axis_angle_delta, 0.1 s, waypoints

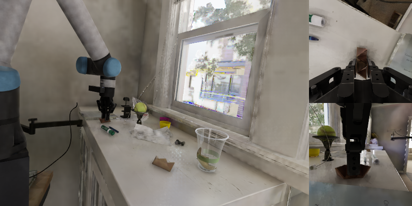R 442 172 29, 0 0 -100, -16 99 0, 19. Camera -32 -631 248, 71 69 -13, 70 -70 11

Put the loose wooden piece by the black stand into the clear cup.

position: 0.0 0.0 0.2; rotation: 0.56 -0.01 0.83 0.8; gripper: 0.0
